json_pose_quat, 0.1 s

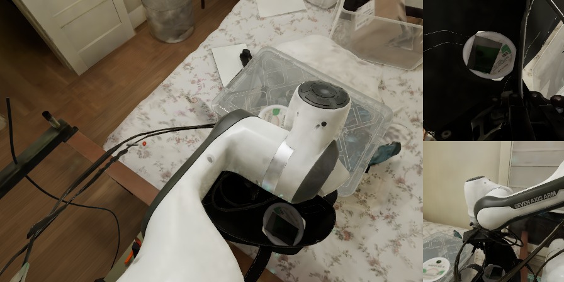R 317 -31 358, -7 -20 -98, 92 37 -14, 4. Camera 84 53 965, 35 24 -91, 57 -82 0
{"arm": {"position": [0.317, -0.031, 0.358], "rotation": [0.028, 0.554, 0.826, -0.101], "gripper": 0.004}}

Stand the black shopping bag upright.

{"arm": {"position": [0.318, -0.107, 0.355], "rotation": [0.031, 0.582, 0.805, -0.114], "gripper": 0.000}}
